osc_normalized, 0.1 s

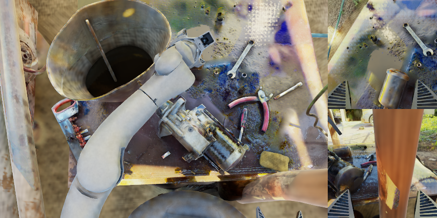R 288 -251 143, 94 2 -35, 1 -100 -3, 119. L 812 68 225, 60 -14 -79, -69 -59 -42, 118. Camera 257 89 1132, 32 6 -94, 11 -99 -2

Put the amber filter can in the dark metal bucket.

[0.000, 0.000, 0.000, 0.000, 0.000, 0.000, -0.98, -0.008, -0.001, -0.105, 0.013, 0.009, -0.021, -1.00]
